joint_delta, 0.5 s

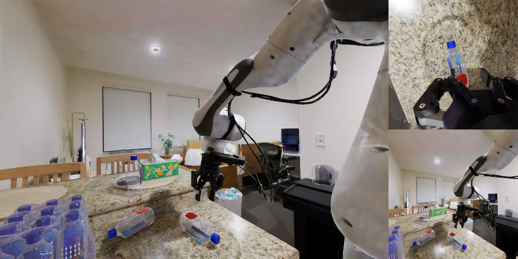R joints -7 -15 -3 -147 17 132 -5, 431 -38 154, 5 20 -98, 27 94 21, 59. Camera 32 397 400, 72 -70 2, -70 -72 -2

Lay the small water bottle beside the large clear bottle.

R455781449897721170673499
